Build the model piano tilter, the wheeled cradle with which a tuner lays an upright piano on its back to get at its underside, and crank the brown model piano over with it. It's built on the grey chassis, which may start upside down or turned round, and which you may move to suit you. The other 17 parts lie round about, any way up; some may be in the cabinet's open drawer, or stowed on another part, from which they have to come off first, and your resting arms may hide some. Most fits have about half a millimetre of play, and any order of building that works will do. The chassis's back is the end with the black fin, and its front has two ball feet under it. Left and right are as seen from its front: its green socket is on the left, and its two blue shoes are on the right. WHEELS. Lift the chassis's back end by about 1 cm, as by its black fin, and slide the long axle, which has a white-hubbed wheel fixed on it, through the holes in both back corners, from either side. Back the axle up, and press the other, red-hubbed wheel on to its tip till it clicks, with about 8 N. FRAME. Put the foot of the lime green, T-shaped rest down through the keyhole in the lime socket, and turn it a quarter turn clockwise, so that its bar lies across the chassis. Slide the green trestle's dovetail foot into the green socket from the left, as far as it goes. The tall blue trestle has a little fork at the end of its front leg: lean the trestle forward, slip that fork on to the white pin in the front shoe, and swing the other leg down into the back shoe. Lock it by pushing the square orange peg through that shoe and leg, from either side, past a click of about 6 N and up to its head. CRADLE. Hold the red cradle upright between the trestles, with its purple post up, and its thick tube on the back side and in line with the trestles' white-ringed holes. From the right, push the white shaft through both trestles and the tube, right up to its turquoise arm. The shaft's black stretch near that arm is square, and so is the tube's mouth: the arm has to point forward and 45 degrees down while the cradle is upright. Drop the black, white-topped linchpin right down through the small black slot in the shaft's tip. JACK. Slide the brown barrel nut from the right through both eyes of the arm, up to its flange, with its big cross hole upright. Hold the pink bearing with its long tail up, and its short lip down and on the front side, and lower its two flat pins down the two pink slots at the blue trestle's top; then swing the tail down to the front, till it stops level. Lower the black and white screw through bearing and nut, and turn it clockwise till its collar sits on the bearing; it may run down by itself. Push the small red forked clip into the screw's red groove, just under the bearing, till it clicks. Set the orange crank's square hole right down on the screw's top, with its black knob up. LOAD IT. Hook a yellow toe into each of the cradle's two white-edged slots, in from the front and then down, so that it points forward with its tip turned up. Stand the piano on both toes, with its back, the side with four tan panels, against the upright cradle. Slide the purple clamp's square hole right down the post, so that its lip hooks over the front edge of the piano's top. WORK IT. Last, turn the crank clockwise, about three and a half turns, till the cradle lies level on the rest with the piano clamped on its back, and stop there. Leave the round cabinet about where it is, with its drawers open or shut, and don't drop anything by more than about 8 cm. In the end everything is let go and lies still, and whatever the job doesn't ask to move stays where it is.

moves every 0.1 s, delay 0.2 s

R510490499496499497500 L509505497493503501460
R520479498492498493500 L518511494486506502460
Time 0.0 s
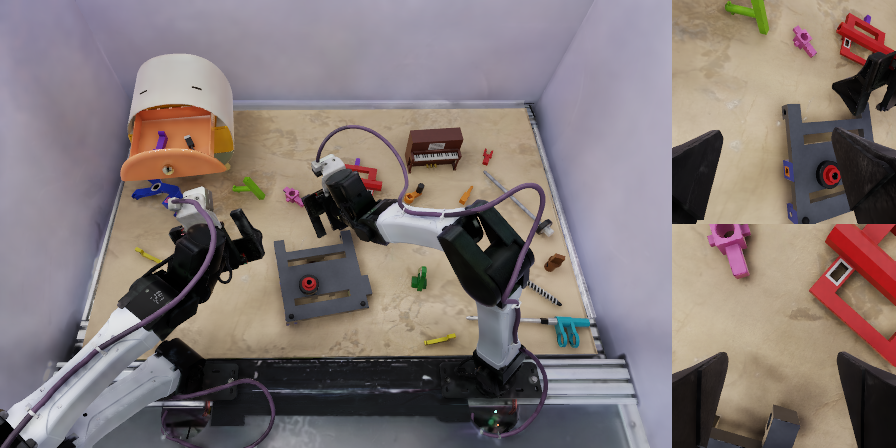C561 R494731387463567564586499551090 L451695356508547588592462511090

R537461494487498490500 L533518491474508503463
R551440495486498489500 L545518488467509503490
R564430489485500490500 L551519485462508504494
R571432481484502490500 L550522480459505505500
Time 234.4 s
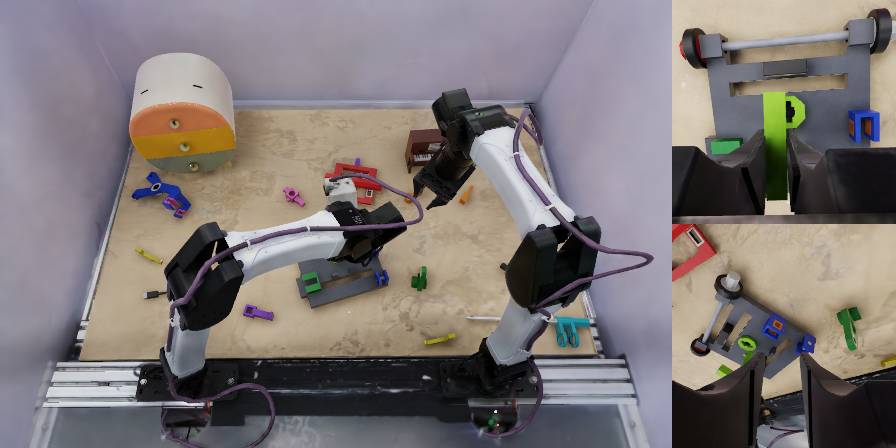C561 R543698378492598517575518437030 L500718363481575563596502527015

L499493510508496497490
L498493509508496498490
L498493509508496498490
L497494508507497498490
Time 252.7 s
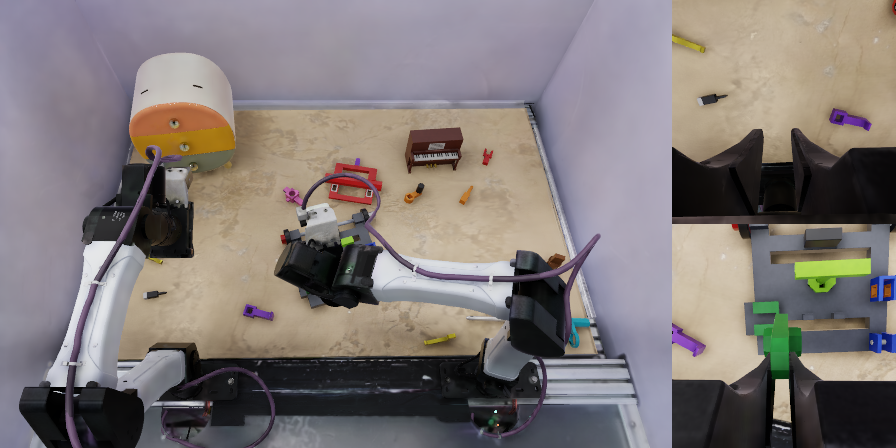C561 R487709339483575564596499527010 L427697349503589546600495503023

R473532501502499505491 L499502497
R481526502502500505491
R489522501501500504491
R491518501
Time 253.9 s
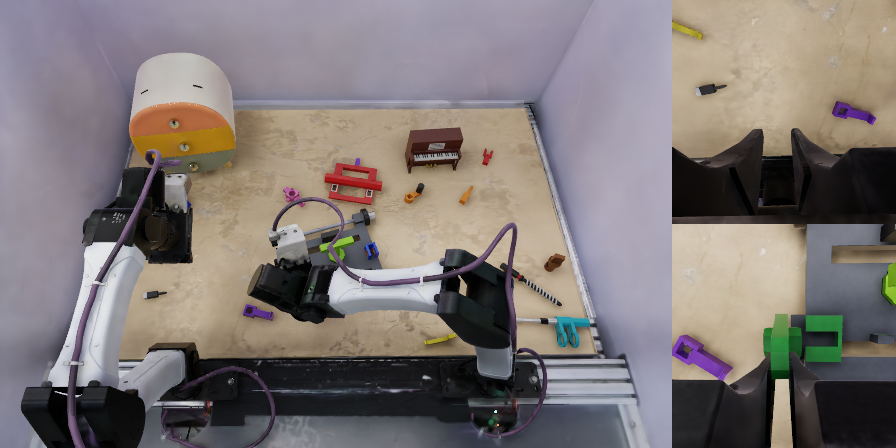C561 R474725338479574564596502529010 L426699346502590543600495504023

hold
hold
hold
hold
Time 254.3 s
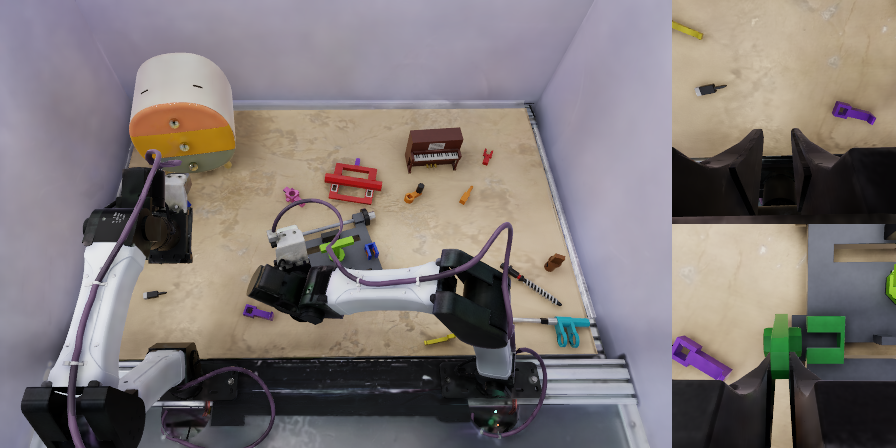C561 R474727338479574564596501529010 L426699346502590543600495504023

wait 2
R501501502501501500491
R502503504
R504506505501502500491
R504506505
R506507505
R505507506502502499491
R505505506502502499491
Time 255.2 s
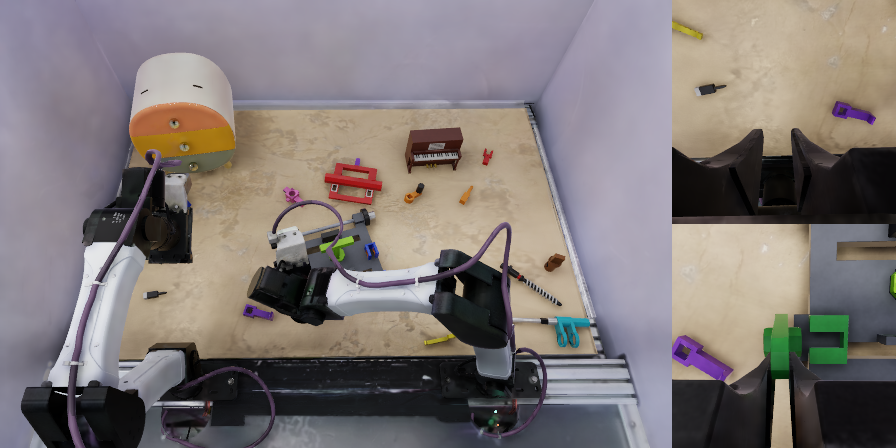C561 R474727338479574564596502529010 L426699346502590543600495504023

R505504507502502499491
R504502506
R504501506
R505501506
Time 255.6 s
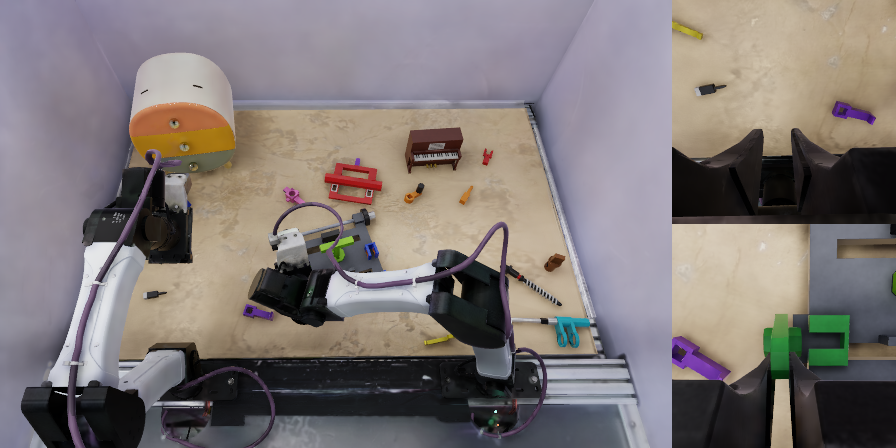C561 R474729338479573564596502529010 L426699346502590543600495504023

R505501506
R505501505
R503501503
R502500503
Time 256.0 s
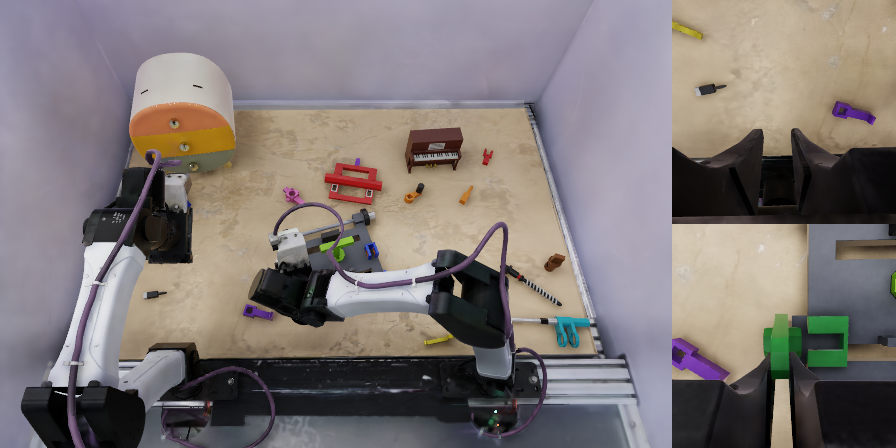C561 R474729339479573565596502529010 L426699346502590543600495504023

R501500502
hold
hold
R502500502
